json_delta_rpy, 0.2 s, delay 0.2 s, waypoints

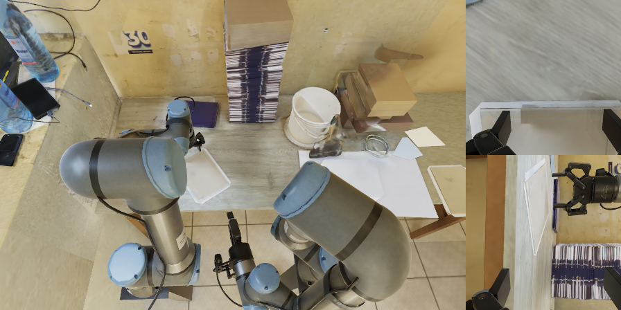R 174 9 62, 95 24 -18, 17 4 98, 88. L 476 178 18, 0 -1 -100, 55 -83 0, 87. Camera -132 14 1024, 51 -2 -86, -2 -100 1

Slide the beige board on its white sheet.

{"right": {"position": {"x": 0.0, "y": 0.2, "z": -0.5}, "rotation": {"roll": -0.1, "pitch": 0.0, "yaw": -0.4}}, "left": {"position": {"x": 14.6, "y": 10.6, "z": -1.7}, "rotation": {"roll": 0.0, "pitch": -0.1, "yaw": 0.1}}}
